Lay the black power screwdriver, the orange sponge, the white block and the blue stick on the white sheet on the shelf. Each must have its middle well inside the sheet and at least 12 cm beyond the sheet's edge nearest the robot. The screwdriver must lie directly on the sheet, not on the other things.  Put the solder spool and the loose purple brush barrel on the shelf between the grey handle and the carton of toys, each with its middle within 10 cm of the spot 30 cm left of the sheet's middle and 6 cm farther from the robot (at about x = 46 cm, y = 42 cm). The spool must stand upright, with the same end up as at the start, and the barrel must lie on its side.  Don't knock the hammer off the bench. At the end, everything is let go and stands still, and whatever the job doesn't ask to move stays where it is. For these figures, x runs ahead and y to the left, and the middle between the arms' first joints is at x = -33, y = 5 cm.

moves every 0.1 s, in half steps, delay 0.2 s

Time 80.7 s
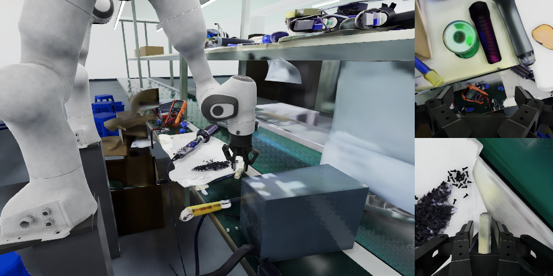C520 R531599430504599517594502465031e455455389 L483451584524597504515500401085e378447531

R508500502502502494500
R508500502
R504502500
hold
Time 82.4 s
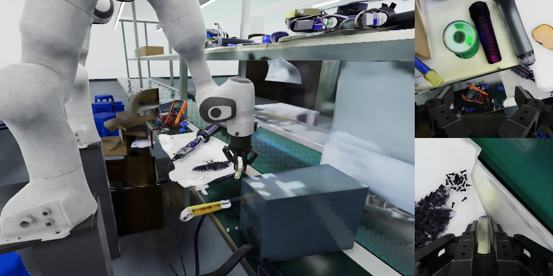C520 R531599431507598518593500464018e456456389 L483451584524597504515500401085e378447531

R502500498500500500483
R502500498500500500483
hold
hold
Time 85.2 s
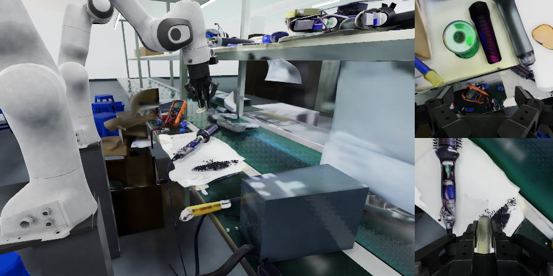C520 R497541453515597518590494457017e404436373 L483451584524597504515500401085e378447531

R466348557504516500490
R472350559504516502490
R476350563506518502490
R484352568506518504490
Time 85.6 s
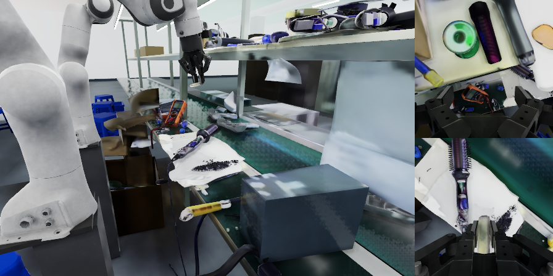C520 R492519462517596521588494453017e396436369 L483451584524597504515500401085e378447531

R488354570506518504490
R496356576506518504490
R503360584508520506490
R519368595508522506490
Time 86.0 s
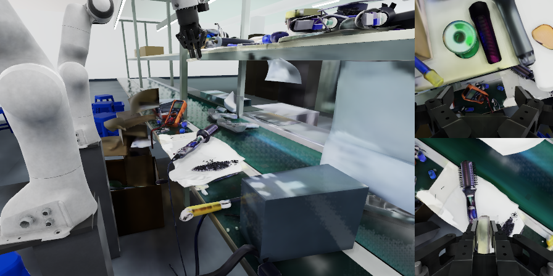C520 R489497472519595525585497447017e395437369 L483451584524597504515500401085e378447531

R531376601508522504490
R548392612508524502490
R562404618508526500490
R568430612508526500490
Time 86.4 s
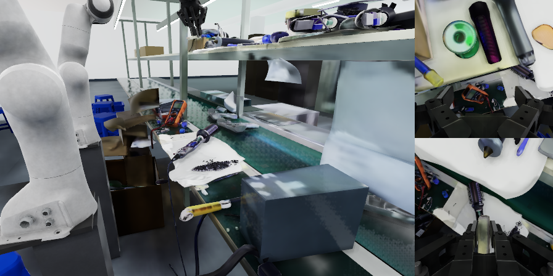C520 R490477485520593530581502441017e402436374 L483451584524597504515500401085e378447531

R571450602506524498490
R569464594506522498490
R552474570504518498490
R550480570504518496490
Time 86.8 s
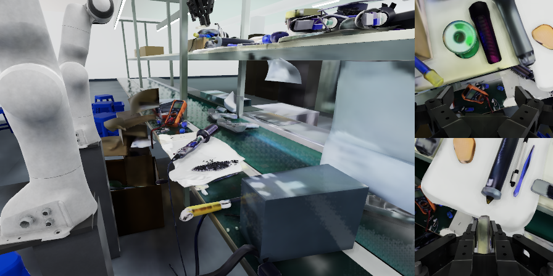C520 R499467500524591533575504434017e415438384 L483451584524597504515500401085e378447531

R552482570504520494490
R558484578506522492490
R546486568506520492490
R550492572506520490490
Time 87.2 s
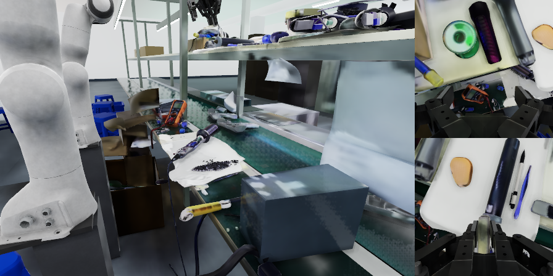C520 R507466510528590534571505429017e424441392 L483451584524597504515500401085e378447531

R556496576506522486490
R563496584509524482490
R552496574508522486490
R554506574508522486490
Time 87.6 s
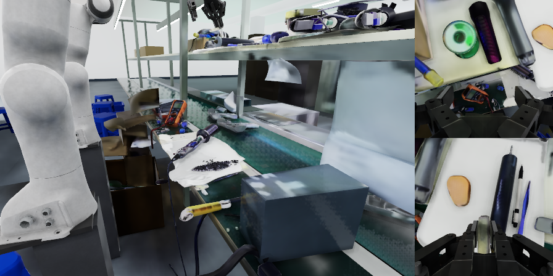C520 R514467519535588533566503425017e431446399 L483451584524597504515500401085e378447531

R554512570509522484490
R554514566507522484490
R548514562507520484490
R535502545506516488490
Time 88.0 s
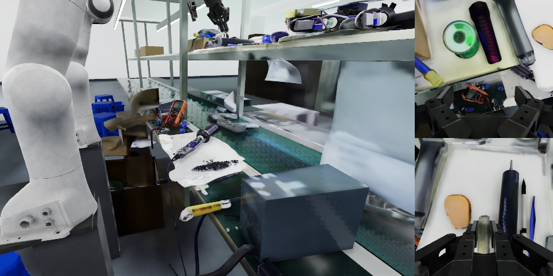C520 R521471528542585532560501420017e437452408 L483451584524597504515500401085e378447531

R523504531504514492490
R517504519504512496490
R514504512502510498490
R510504508500510498490
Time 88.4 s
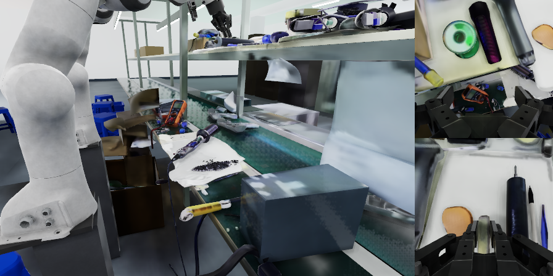C520 R525476534545584531556500417017e440458414 L483451584524597504515500401085e378447531

R508504508500510500490
R506504506500510500490
R504504504498510500490
R502504502498510500490
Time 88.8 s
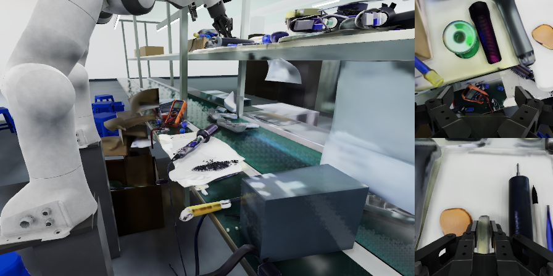C520 R526479535545584530556500417017e441459415 L483451584524597504515500401085e378447531

R500502502498510500490
R500496500498508500490
R500490498498508498490
R500490498500508498490
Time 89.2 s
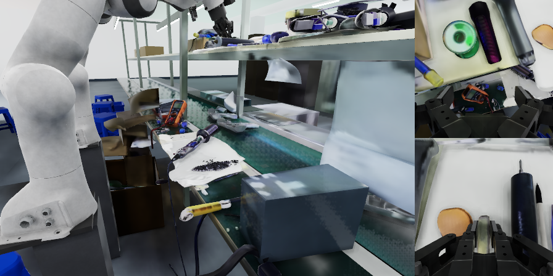C520 R526482536544585529555500417017e442461416 L483451584524597504515500401085e378447531

R500490498500508498490
R500490498500508498490
R498490498498508498490
R500492500498506498490
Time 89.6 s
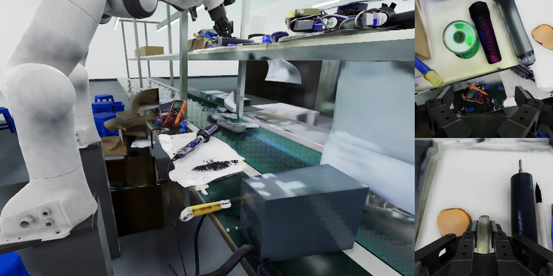C520 R526482535544585529555500416017e442461417 L483451584524597504515500401085e378447531

R500494500
R504498502
R504500500
R504502498
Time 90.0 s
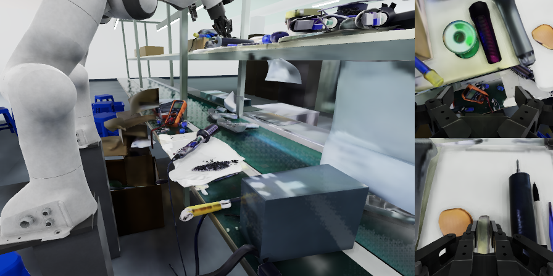C520 R526480535545585527552500415017e441462418 L483451584524597504515500401085e378447531

hold
hold
hold
hold
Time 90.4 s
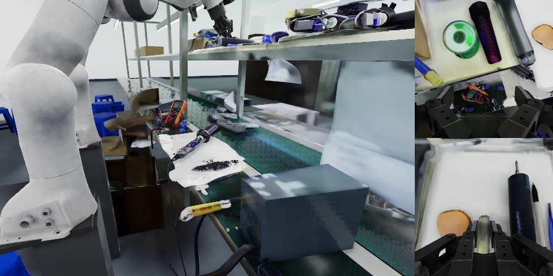C520 R527481535545585527552499414017e441462418 L483451584524597504515500401085e378447531

R498498500500500500514
R498498500500500500513
R498498500500500500513
R498498500500500500505
R484462489504496500500
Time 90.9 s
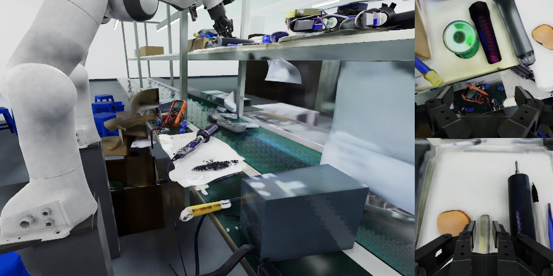C520 R527480535545585527552499414027e441462418 L483451584524597504515500401085e378447531

R469426481506494500500
R445420464502490508500
R426428450495486518500
R418448443491484524500
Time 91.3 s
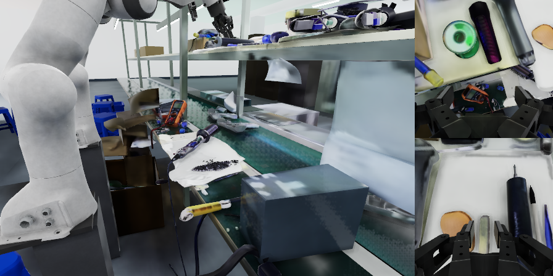C520 R525476535546584528552500415029e441461417 L483451584524597504515500401085e378447531

R436470452491486522500
R445486458491488518500
R453498464489490516500
R455502469490490514500
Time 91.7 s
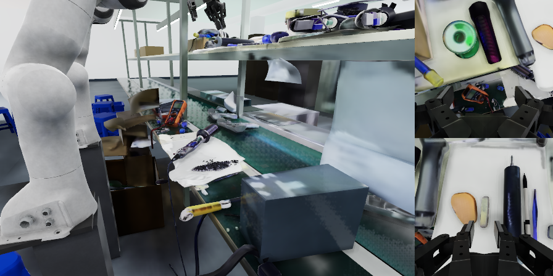C520 R515466528538589527555502417029e437456413 L483451584524597504515500401085e378447531

R457502473492490512500
R463500475494492510500
R467500477494492510500
R469502477494492508500
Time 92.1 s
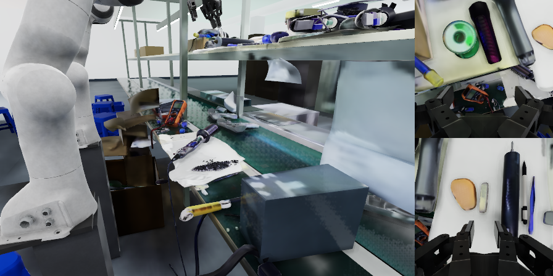C520 R510466524533591523556500417029e436454412 L483451584524597504515500401085e378447531

R471502479496492508500
R471502481496492508500
R471504481496492508500
R475504483496492506500
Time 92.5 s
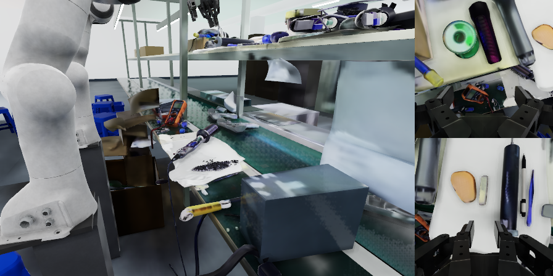C520 R507465522531593521557499418029e435454411 L483451584524597504515500401085e378447531

R480504485496494506500
R482506487498494506500
R486506492498494504500
R486506494500494504500
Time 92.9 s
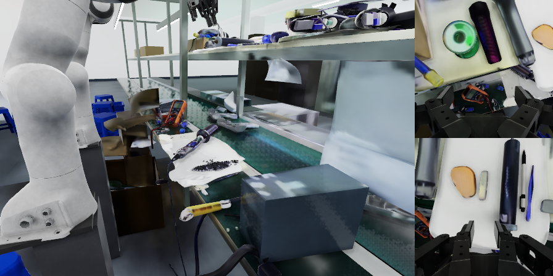C520 R505465520530593519557499418029e435453411 L483451584524597504515500401085e378447531

R486506494500494504500
R490504494500494504500
R494502494
R500500496
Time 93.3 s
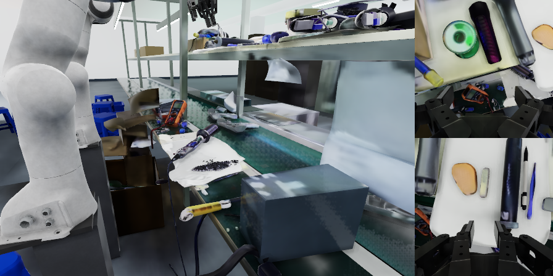C520 R504465520528594519558499419029e434453410 L483451584524597504515500401085e378447531

hold
hold
R502500506
R502500508
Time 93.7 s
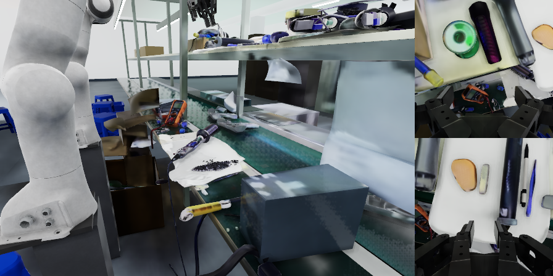C520 R503465519527594519559499420029e434451409 L483451584524597504515500401085e378447531

R502500506
R502498504
hold
hold
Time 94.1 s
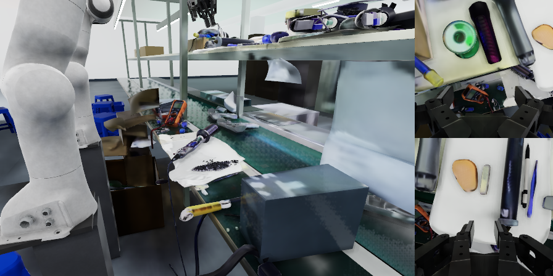C520 R503465519527594520560500420029e434451409 L483451584524597504515500401085e378447531

hold
R502500500500500500540
R502500500500500500540
R502500500500500500540
R502500502500500500540
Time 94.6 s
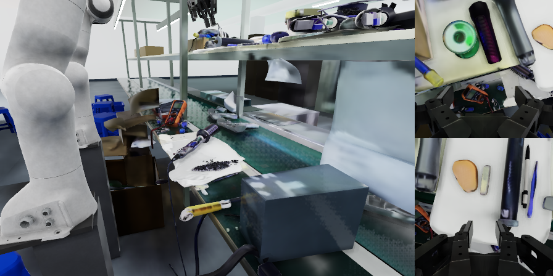C520 R503465519527594520560500420037e434451409 L483451584524597504515500401085e378447531

R500500502500500500536
R500500502500500500527
R500500502500500500519
R500500502500500500510
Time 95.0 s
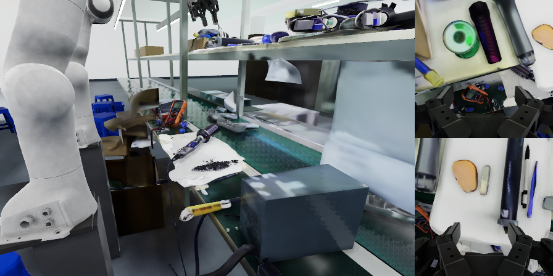C520 R503465519527594520560500420070e434451409 L483451584524597504515500401085e378447531

hold
hold
hold
hold
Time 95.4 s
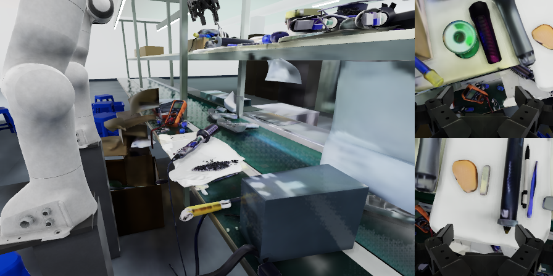C520 R503465519527594520560500420085e434451409 L483451584524597504515500401085e378447531

hold
hold
hold
hold
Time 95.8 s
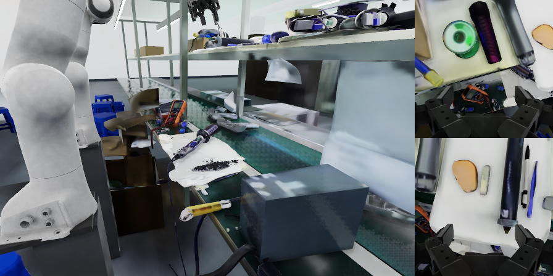C520 R503465519527594520560500420085e434451409 L483451584524597504515500401085e378447531

hold
hold
hold
hold
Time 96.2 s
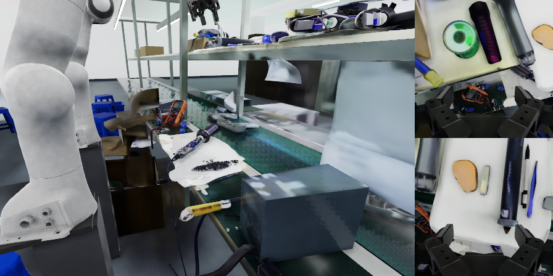C520 R503465519527594520560500420085e434451409 L483451584524597504515500401085e378447531

hold
hold
hold
hold
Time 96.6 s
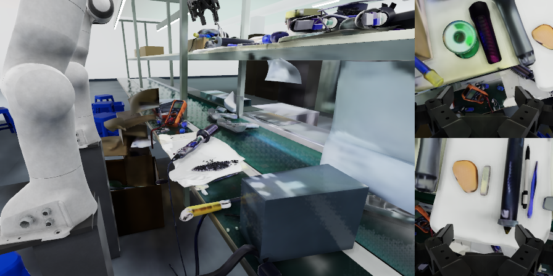C520 R503465519527594520560500420085e434451409 L483451584524597504515500401085e378447531

done
